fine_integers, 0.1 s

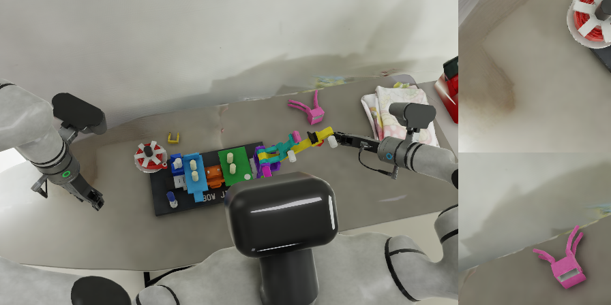R 363 -269 56, 69 38 -62, 5 -87 -48, 19. L 279 304 133, 0 0 -100, -64 -77 0, 33. Camera -61 85 870, 47 -9 -88, -20 -98 0
36289,-26936,5649,-24522,1887,-10027,1890,27870,30358,13273,29510,-10728,50,3261

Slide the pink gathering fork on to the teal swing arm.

38523,-26732,7778,-25346,978,-9279,1836,27877,30362,13275,29530,-10716,72,3364
